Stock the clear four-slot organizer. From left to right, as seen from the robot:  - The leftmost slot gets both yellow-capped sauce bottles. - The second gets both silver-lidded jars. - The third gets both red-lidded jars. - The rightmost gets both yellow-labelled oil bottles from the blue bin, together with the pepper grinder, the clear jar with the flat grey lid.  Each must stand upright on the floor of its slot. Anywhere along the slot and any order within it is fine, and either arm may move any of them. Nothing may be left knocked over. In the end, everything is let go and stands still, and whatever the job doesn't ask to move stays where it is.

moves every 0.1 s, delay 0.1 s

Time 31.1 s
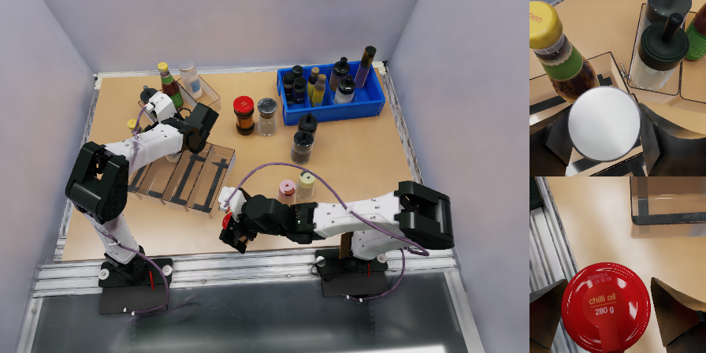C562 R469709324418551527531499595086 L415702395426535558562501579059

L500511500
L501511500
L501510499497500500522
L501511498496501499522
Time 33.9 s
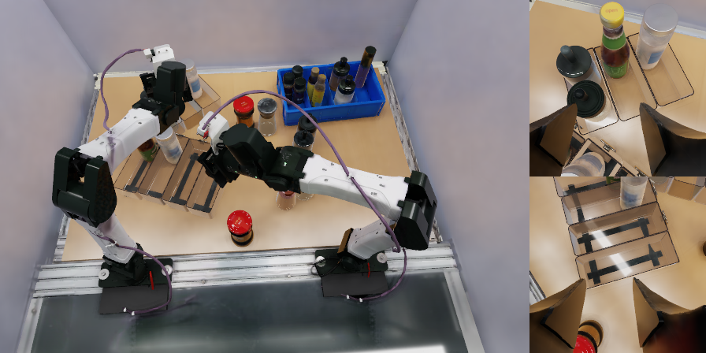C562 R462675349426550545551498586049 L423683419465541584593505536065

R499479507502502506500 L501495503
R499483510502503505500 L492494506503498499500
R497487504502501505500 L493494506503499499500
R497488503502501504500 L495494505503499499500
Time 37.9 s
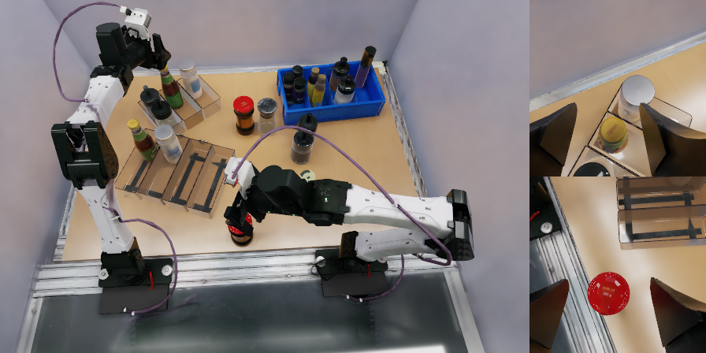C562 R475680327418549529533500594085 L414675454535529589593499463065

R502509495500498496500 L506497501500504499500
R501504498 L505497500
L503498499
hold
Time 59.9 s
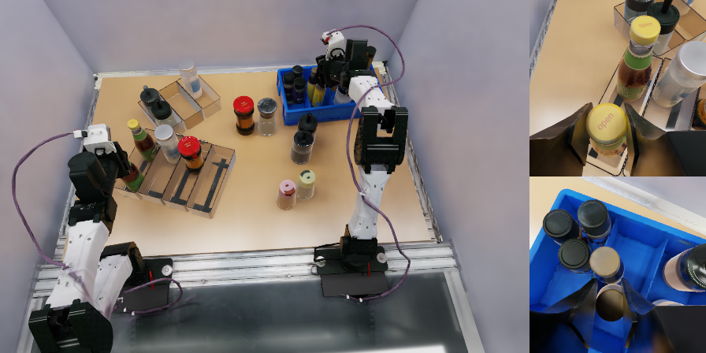C562 R541701450457551574586500550026 L391690371487529595599500514032

R500452501 L499508500
R500440503504500500490 L500514497495500499522
R501431505506500500490 L500522493490500499522
R500431504507500500490 L500522492489500499520
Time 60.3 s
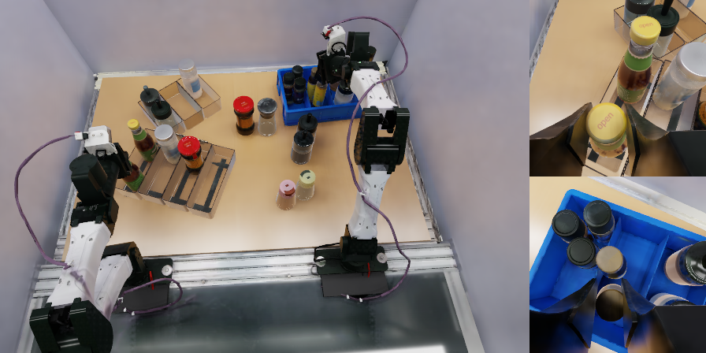C562 R540694449457555572586502550026 L391690372487525596599500514042

R500435501506500500490 L501527490487500498500
R500443500505500500490 L501527490487500498500
R499445500504500500490 L501527490487500498500
R491450494505500500490 L501527490487500499500
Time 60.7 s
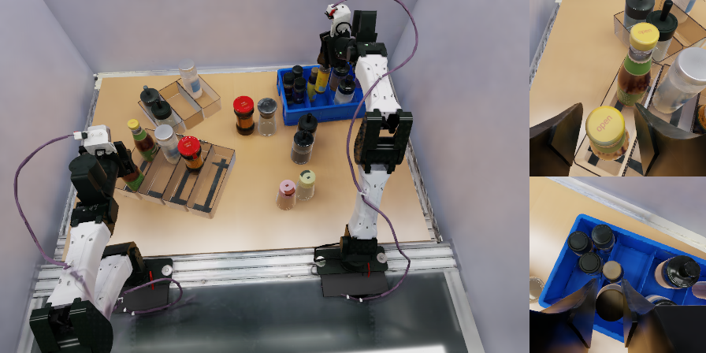C562 R540678450457552573586501550026 L391690372487524596599500514053

R483455487504499500490 L501527490487500499500
R468457473503497500490 L501519485487500499500
R457447463505496500490 L502509479488500499500
R449434455508494500490 L502491480493499499500
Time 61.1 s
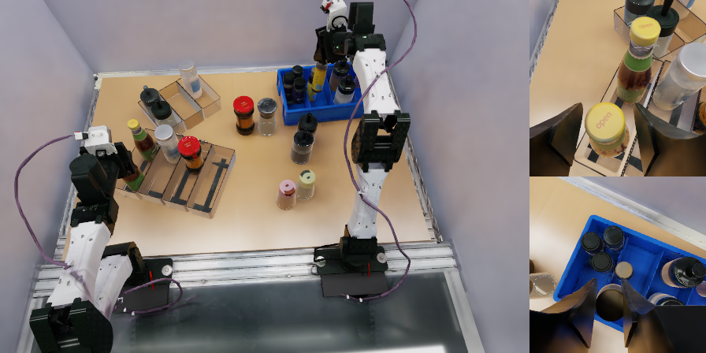C562 R535675447455556569585502553026 L391691371487528595599500514053

R446426449510493501490 L501473483499499500500
R446429448511492502490 L504468502500499500500
R447441449509492502490 L506471519499498500500
R448457451507491502490 L515479545496500500514
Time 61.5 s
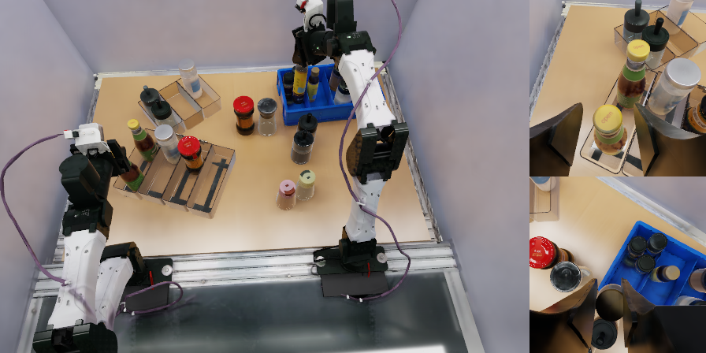C562 R514661431446554565577500564026 L393676370487519597599500513053

R447467454506491502490 L521486563495502500514
R446475455506490502490 L524489574496503500529
R446476456506490503490 L526486578499504500520
R445477458508490504490 L528488578501505499515
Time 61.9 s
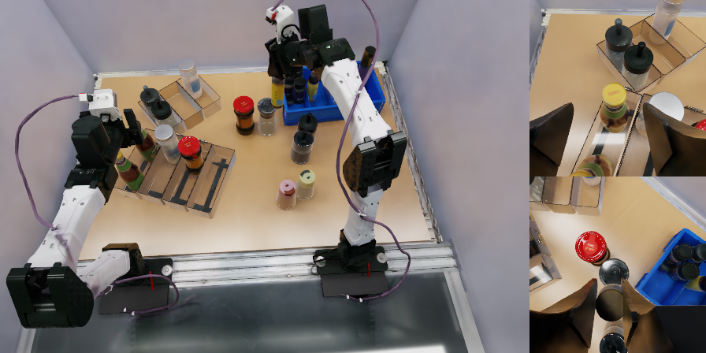C562 R496662416438557554566502575026 L400677393494529596600501507085

R445478461509491505490 L531489579503507499500
R446484465510492505490 L534500578502508499500
R445487469511492506490 L537510576500509500500
R447491473511493507490 L541517573499511500500
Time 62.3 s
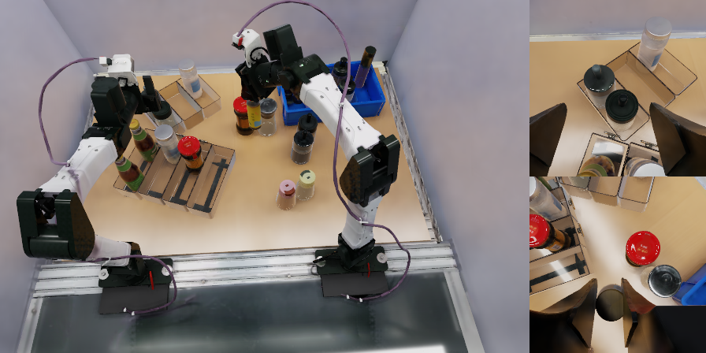C562 R479667402432559544556503583026 L406675416499527596600500501086

R448495476511494508490 L543520571499511500500
R455493481511497509490 L543522566499510501500
R461490486511498510490 L542524561499509501500
R470484493511501510490 L537521547498507501500
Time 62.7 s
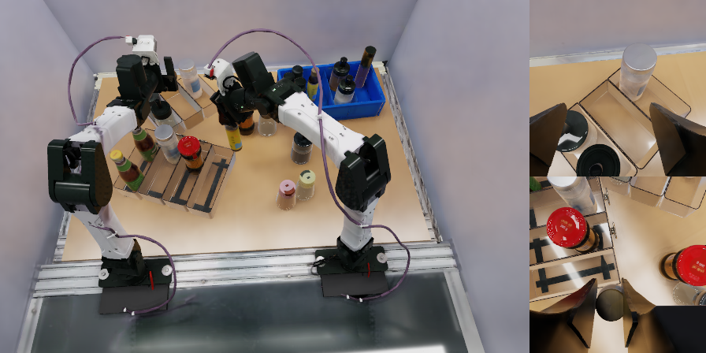C562 R463679389429561534545503589026 L417683443508527596600499492086

R477480499510502510490 L531517536498506502500
R482476503510503510490 L523511523498504502500
R486477504509503509490 L518509516497503502500
R488478504508503508490 L515510509496503502500
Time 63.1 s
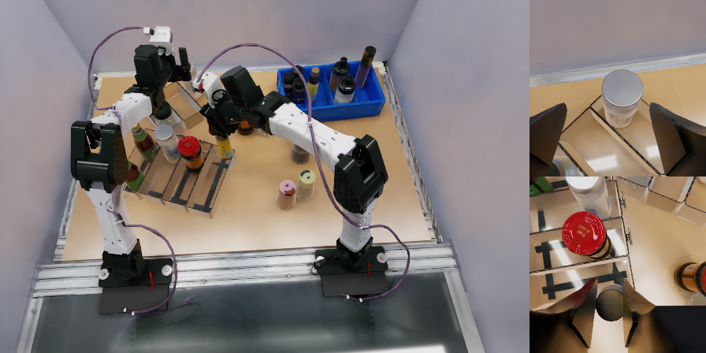C562 R458682386427560534544502590026 L424686454512525596599499488086

R490480504507503508490 L513513506495502503500
R492478505507503508490 L510515501494502503500
R494478507507503508490 L509517498494502503500
R495476507507503507490 L507517496493502503500
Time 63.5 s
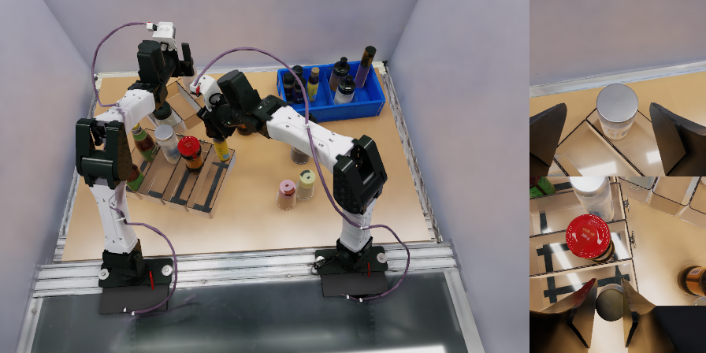C562 R456683385427559534543502590026 L425684457513522597599498487086

R495474508507503507490 L506516496493502503500
R495474508507503507490 L506516496493502503500
R495474507507503507490 L506516496493502503500
R495475507506502507490 L506515496494502503500
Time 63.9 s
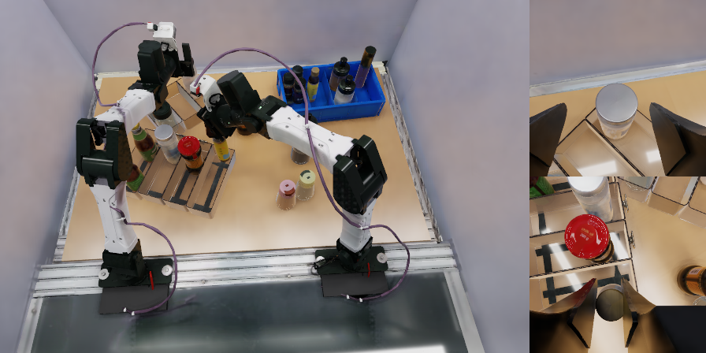C562 R456683386427559535544501590026 L426685457513523596599499487086

R496477505506501507490 L505513496495501502500
R498479503505501505490 L502508497497501502500
R500482502504500504490 L500504499
R501488500502500502490
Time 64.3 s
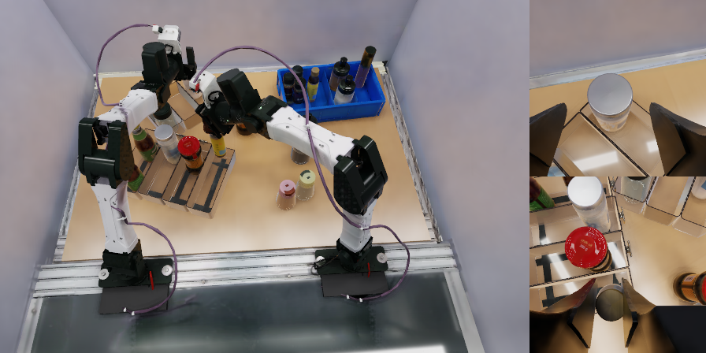C562 R455679387425554538546500589026 L428689456514528595599500485086

R500494500 L498498501
R500500500 L498498501
R500502500 L498498501
R500502500 L499498501
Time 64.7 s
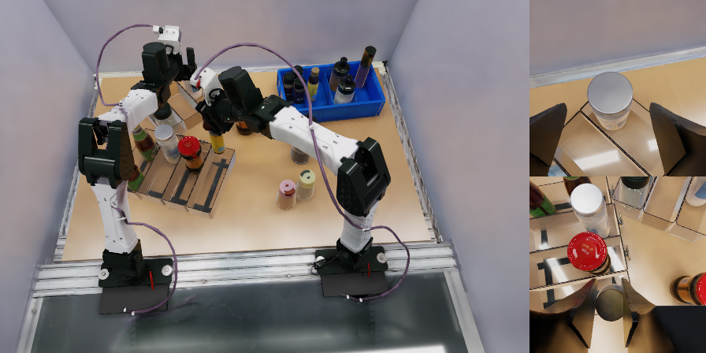C562 R455676387424552540546499589026 L427689456514529595599500485086

R500502500 L499498501
R500502500 L499498501
R500503500 L499498501
R500503500 L498498501
R500505500 L499498501
R500505500
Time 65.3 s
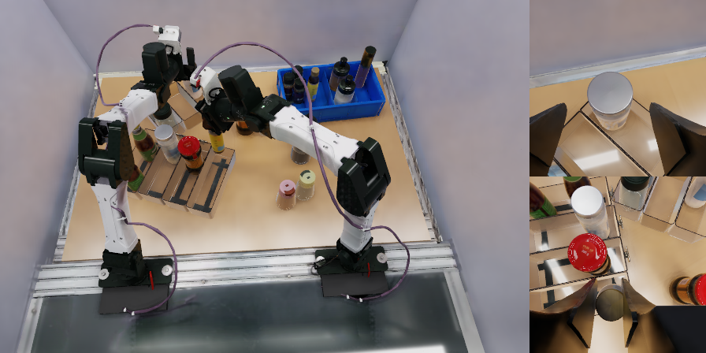C562 R455676387424551540546499589026 L427689456514529595599500485086

R500505500
R500505500 L499498500
R500504500 L499498500
R500504500
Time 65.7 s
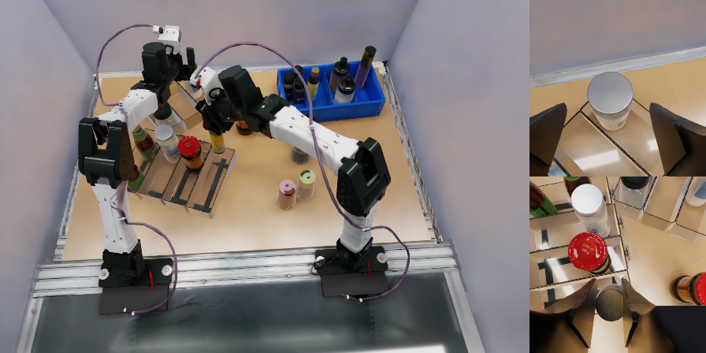C562 R455676387424552539546499589026 L428689456514529595599500485086

R500504500
R495509502501500501490 L501503505
R491515504502499502490 L502508510501500499500
R491527505 L504516516
R492540504 L505525520
R495548502 L505527519
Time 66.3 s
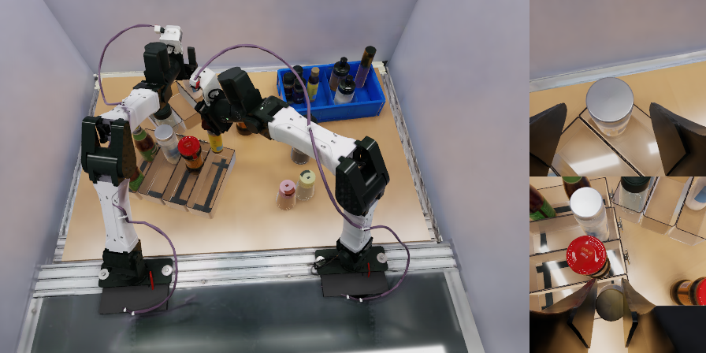C562 R454679388423551540545499589026 L428691459514528595599500485086

R496549501 L504524517
R497541500 L503516514
R497533500502500502490 L502509513
R497524501502500502490 L502504511
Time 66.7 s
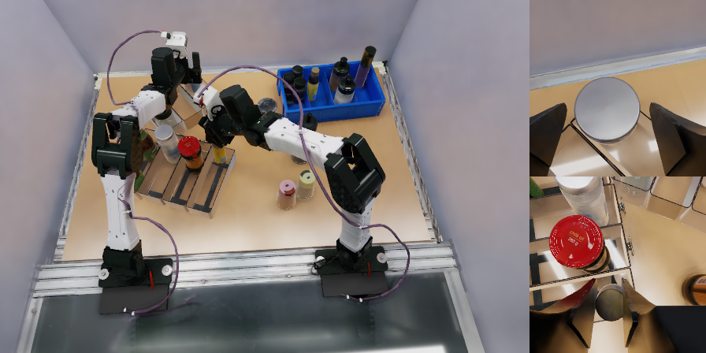C562 R454694387425554538545500589026 L429700464514530594599500485086

R496518501502500502490 L502504509
R498515500 L502505506
R499516498 L502505505
R500514498 L502503503
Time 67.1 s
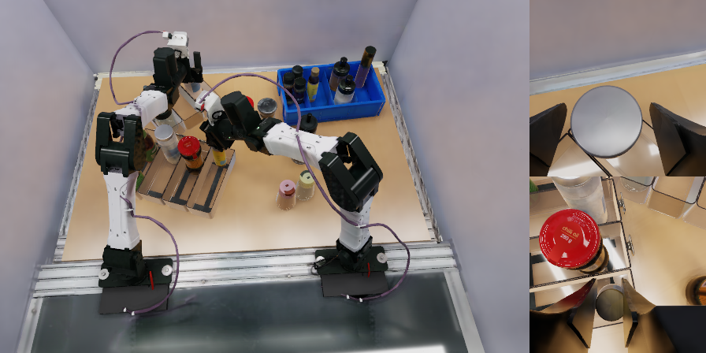C562 R453698388424552539545499589026 L429702466514528595599500485086

R500511498 L501501503
R500509498
R500508498
R500508497
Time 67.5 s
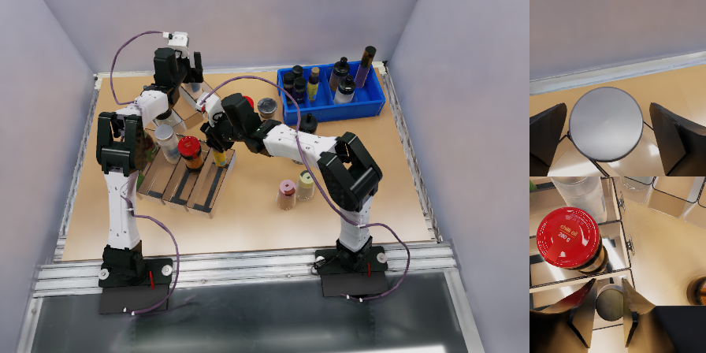C562 R453699388424552539545499589026 L429702467514528595599500485086

R501509497
R501508497
R500505498
hold
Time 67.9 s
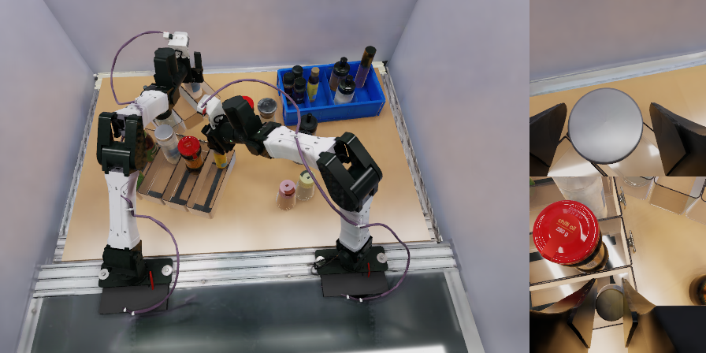C562 R454701387424552539545499589026 L430703467514528595599500485086

hold
hold
hold
hold
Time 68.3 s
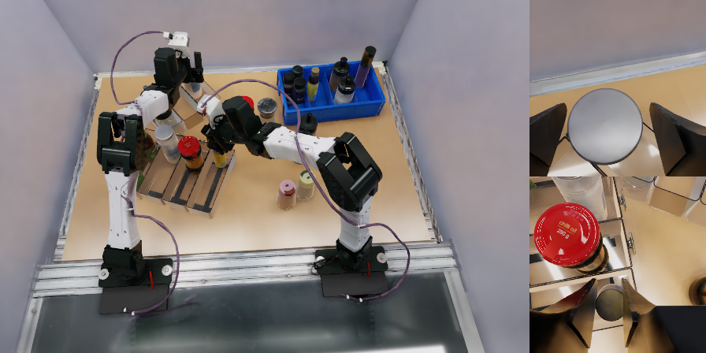C562 R453701387424551539545499589026 L430703467515528595599500485086

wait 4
R500504500 L500500500500499500460
R500506500 L500500500500499500460
R500509500 L500500500500499500466
R500510500 L498500500500499500484
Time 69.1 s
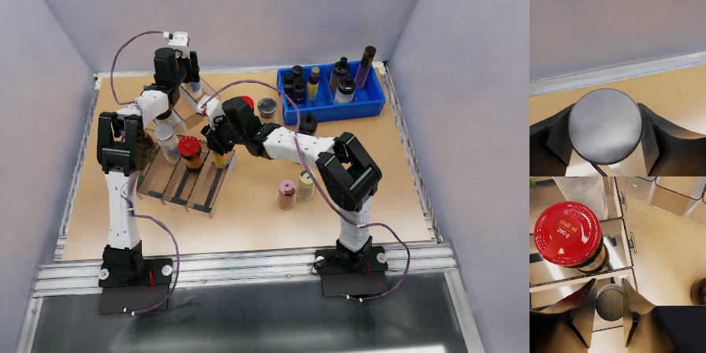C562 R453701387423551539545499589026 L430703467515528595599500485058

R501513499 L498500500500499500484
R503516498498500498490 L499500500500499500484
R505517497497500496522 L500476502504499499490
R506518495495500494522 L500452505509499498490
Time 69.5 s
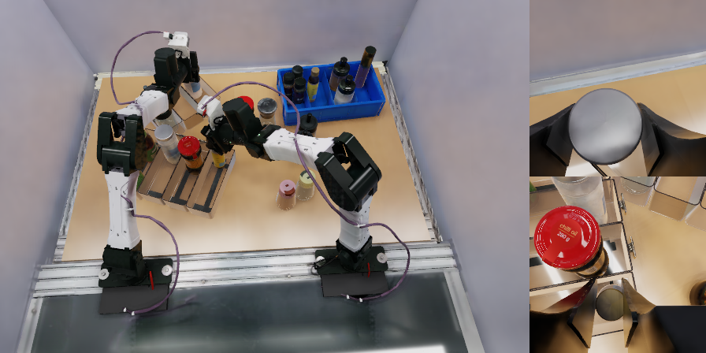C562 R453701388422548540545499589026 L430703467515528595599500485058

R507518495495500494520 L500439505508500498490
R507517495495500494500 L499426504508500498490
R507516495495500494500 L499416503509500498490
R507516495495500494500 L499412500509499498490
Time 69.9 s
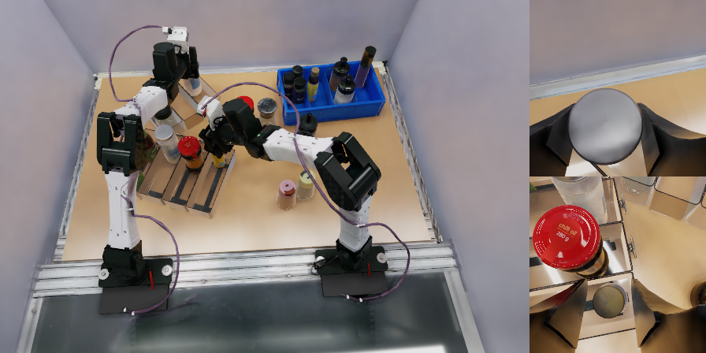C562 R453702388422549540545499589046 L430697468514528595599500485058

R512509492495500494500 L499409493508498498490
R518501488495500494500 L498404487508498498490
R526486488497501496500 L496398469509496498490
R534470489499503499500 L496389452510494498490
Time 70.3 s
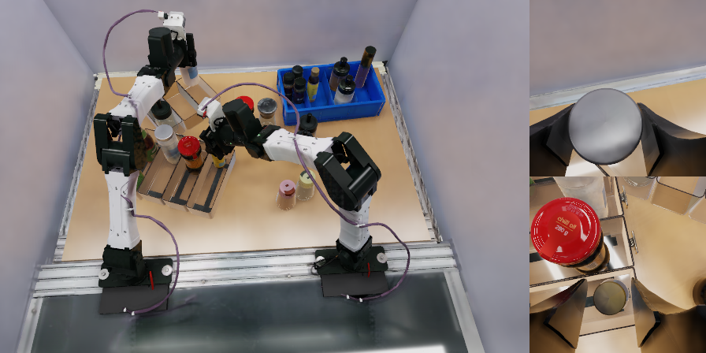C562 R454703387424552539545500589046 L429687469514529595599500486058

R550461503502509502500 L495386433511491498490
R562460518504514504500 L495390422511490498490
R574473533503521504509 L492409415510488498490
R577486541502525504509 L488430415507487499490
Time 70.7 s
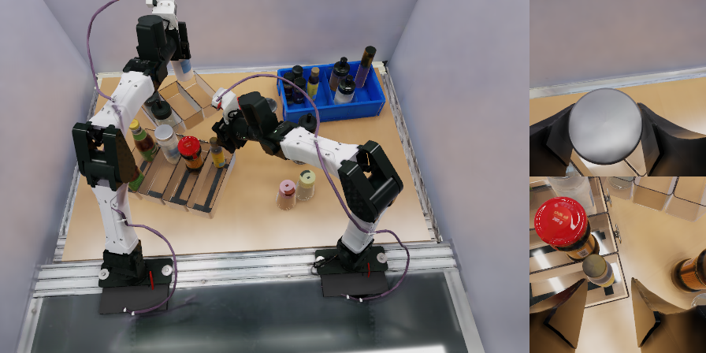C562 R466692389425547547552498585048 L429664452507527596600500492058

R575492544503528504509 L481452415503484499490
R573491547505530505500 L477464416501483500490
R572487549507532505500 L474471414500482500490
R573484550509532506500 L471474412501481500490
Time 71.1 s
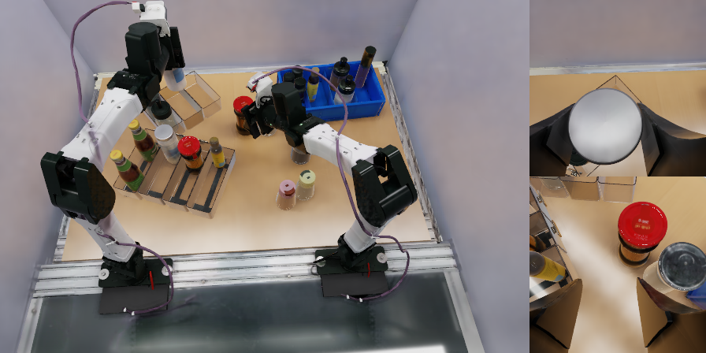C562 R487692403439544565573500569057 L428653428496527596600501504058

R573482551510532505500 L469478411501481499490
R573485552509532504500 L466483411501481499490
R573490554508530503500 L464495415501482499490
R572495556506528502500 L463506419501483500490
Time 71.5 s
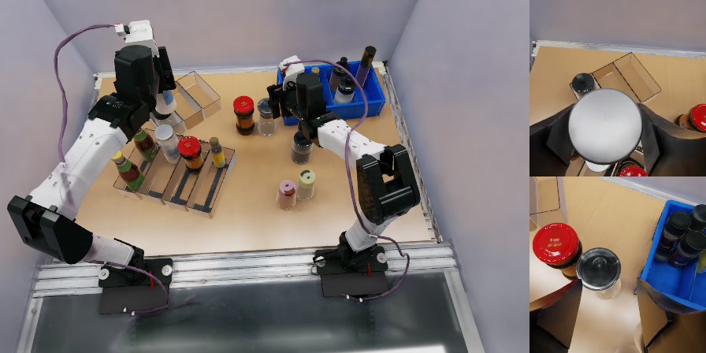C562 R508688419459535584590499544057 L423648403484527595599501517058

R570495558506525502500 L465521433501485500490
R568490558507522501500 L468530447501488500490
R556488549507517501500 L475532467501490500490
R546490540505512500500 L481531481501492500490
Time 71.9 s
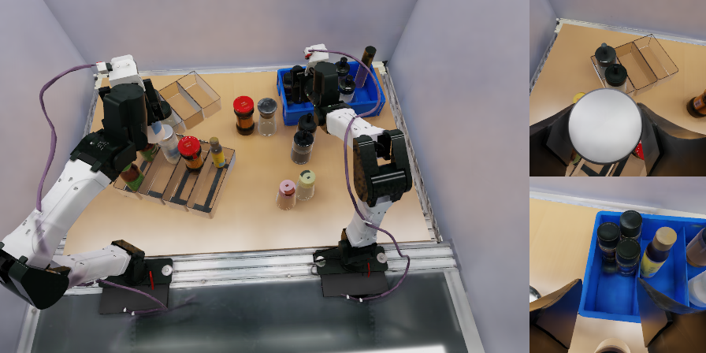C562 R527690436479532592598499522057 L416654383474528592596501527058

R533492528504508500500 L488521491502494500490
R526493522503506500500 L491514496504496499490
R520493516502504500500 L492505498505496499490
R516493513502504500500 L491500498506496498490
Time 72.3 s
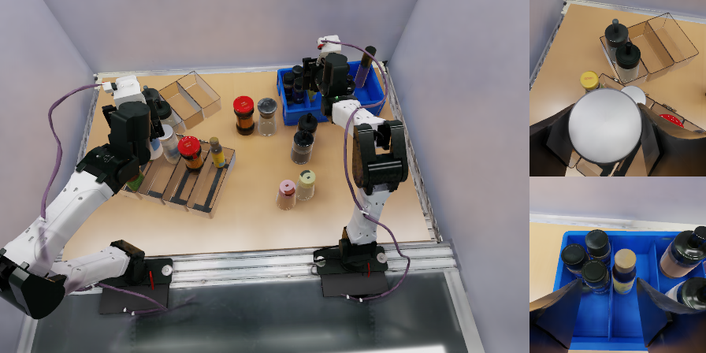C562 R536690444487529595599499514057 L414664380471532590596505529058

R513493509501503500500 L493495498506496498490
R510494506 L493494498506497498490
R509495505 L493493498506497499490
R509496504 L493493497506497499490
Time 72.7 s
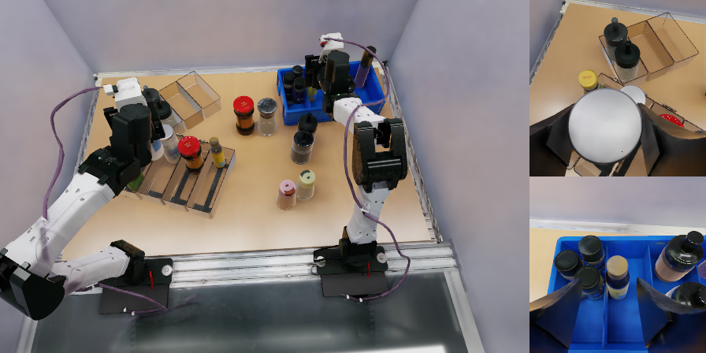C562 R537689446488529595599499513057 L414665380471531590596504529058

R508496504 L492494497505497499490
R507497503 L492494497505497499490
R505499501 L493494497504497500490
R502503499 L494495499503497500490
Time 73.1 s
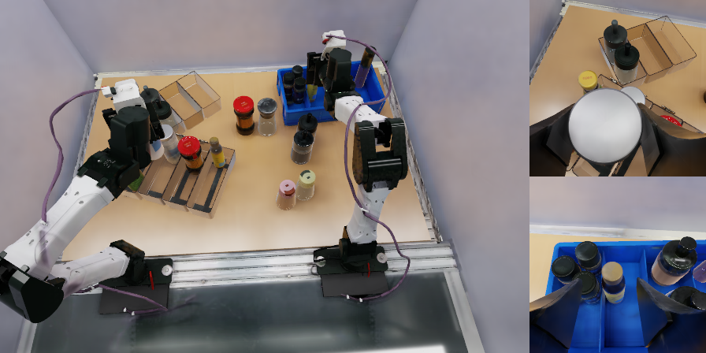C562 R539687448489527596599499512057 L413665379471529591596502529058

R501505499 L496497500
R500504499 L498500501
R500503499 L499502500
L499502500
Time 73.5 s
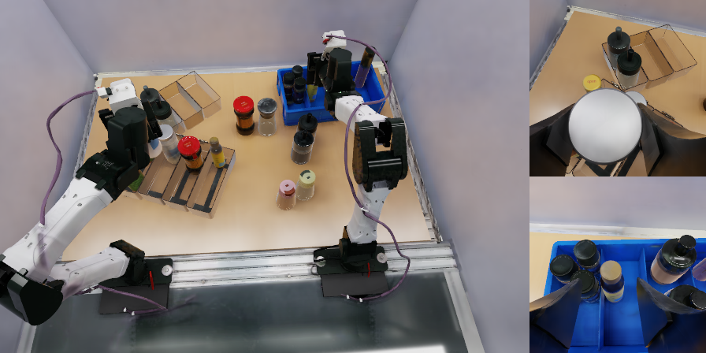C562 R539688447489528595599499512057 L412663379469527591595500532058

L500503500
L500502500
L501502500
L501502500
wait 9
R500502506501500500500 L503508500500501500490
R499505511502500500500 L504514501501501499490
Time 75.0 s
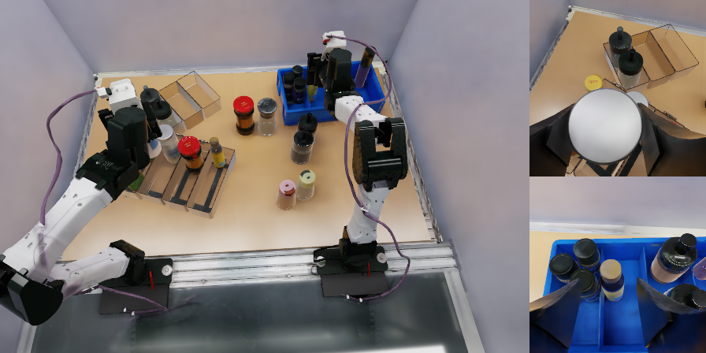C562 R539689447489529595599499512057 L412663379469527591595501532058

R498512518 L505525501
R498516523 L505528501503502498490
R498516523 L505528502505502497490
R498513521 L504525503507501496490
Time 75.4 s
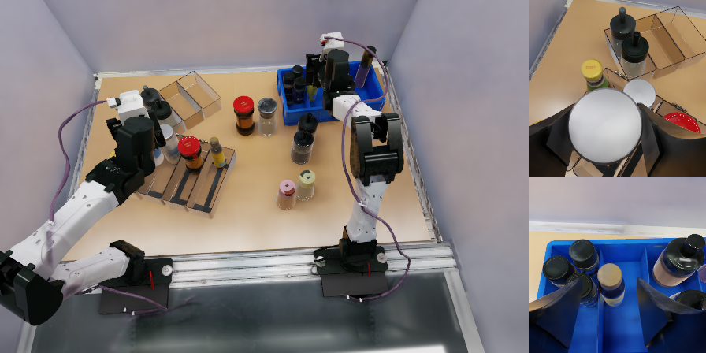C562 R539694451489530595599499512057 L412675379468530590595505532058

R498507518503500500500 L506521504508501495490
R498503516504500500500 L506519505509501495490
R499500514504500500500 L506519505508501495490
R499500512503500500500 L505523505507501496490
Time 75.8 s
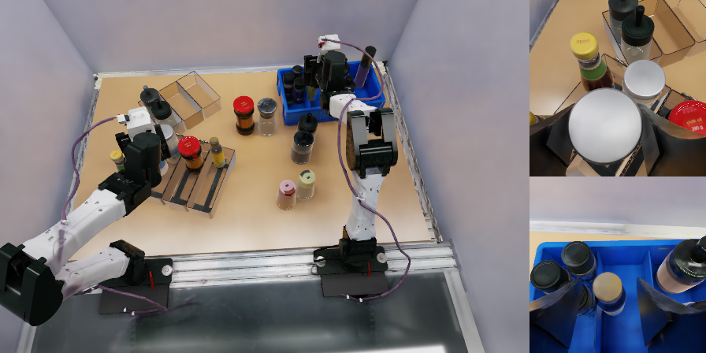C562 R538699456489530595599499512057 L412687378469530590595505532058

R499500510 L505522505506501497490
R499500509 L505520505505501497490
R499499506 L505512505505501497490
R499498505 L505506506505501497490
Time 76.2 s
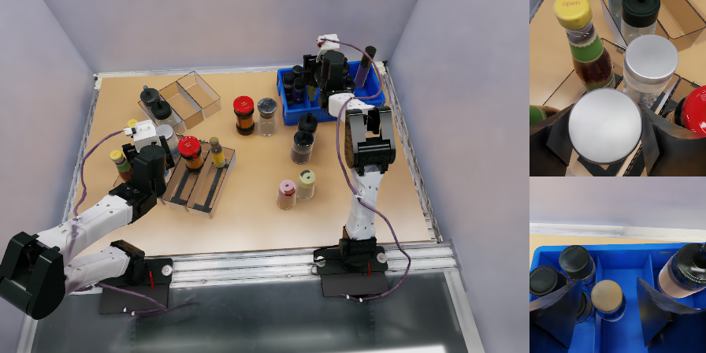C562 R538700458489530595599499512057 L411699377469530590595505531058

R499497504 L505502505505501497490
R499496504 L504502504504501497490
R499496504 L504499503503501498490
R499497504 L503497503503501498490
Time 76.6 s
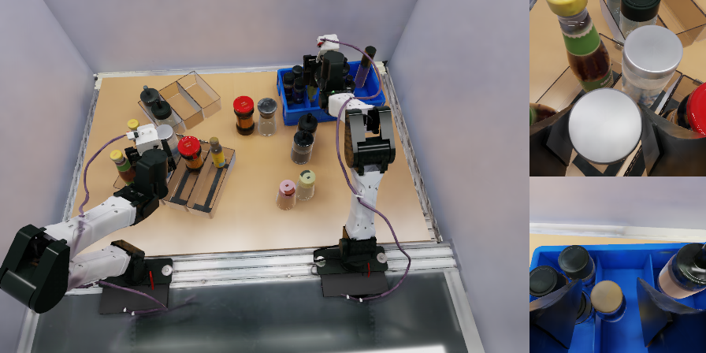C562 R538700458489530595599499512057 L412702378469529590595504531058

R499497504 L504495503503501498490
R500498503 L503495503503501498490
L503496503
L503497502
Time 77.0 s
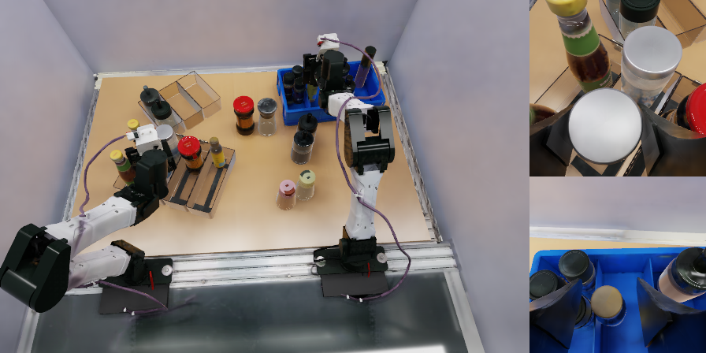C562 R538700459489528595599499512057 L412702378469529591595503531058

L503497502
L502498501
L502499501
hold
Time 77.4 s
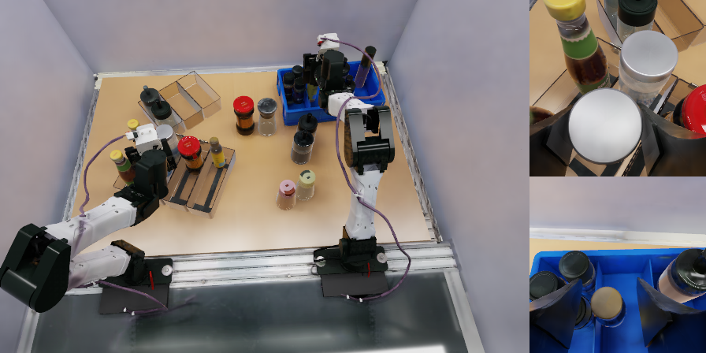C562 R538699459489528595599499512057 L412701378470527591595502531058

hold
hold
hold
hold
R500501499500500500460 L500502500
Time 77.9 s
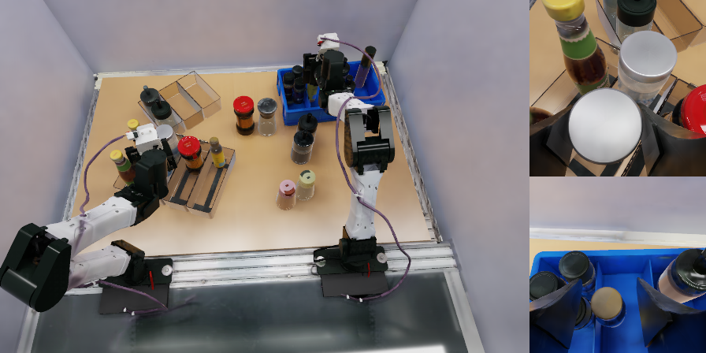C562 R538699459489528595599499512057 L412701378470527591595501531058

R500501499500500500460 L500505501501499499490
R500501499500500500463 L500508501
R500501499500500500485 L499510500
R500501499500500500485 L499508499500499500490
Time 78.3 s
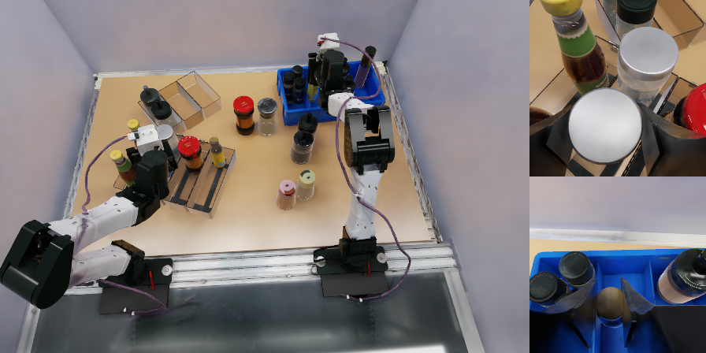C562 R538699459489527596599499512025 L413702379470527591595501531058

R500501499500500500485 L498509498
R500485500501500500490 L497512495496500502522
R499469501503500500490 L496514493494500503522
R500455501 L496515492493500503520
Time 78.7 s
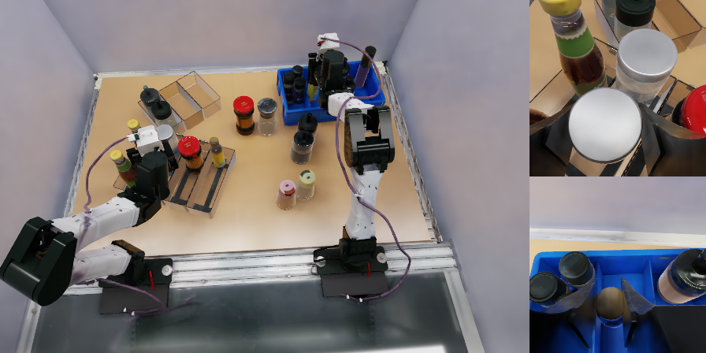C562 R538699459489528595599499512025 L413702379470525592595500531068

R500441500 L497515492493500503500
R501426500504500500490 L496515492493500503500
R500413499506500500490 L496515492493500503500
R500404497508500500490 L496515492493500503500
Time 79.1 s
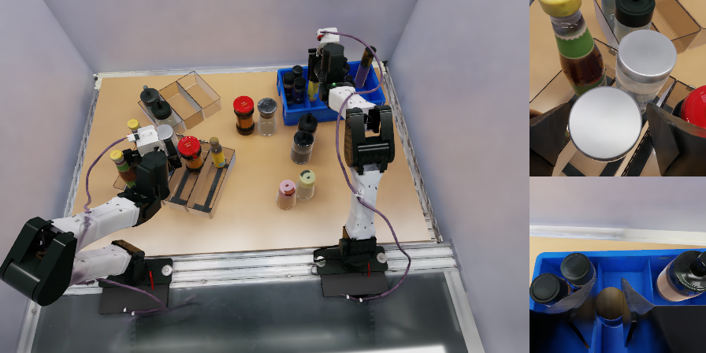C562 R538696460489533594599499512025 L413702379470525592595500531079

R500400494509500500490 L496515492493500503500
R495401485509499501490 L496508492492500504500
R490405476508497501490 L496499492492501504500
R477413456508494501490 L501480496495504502500
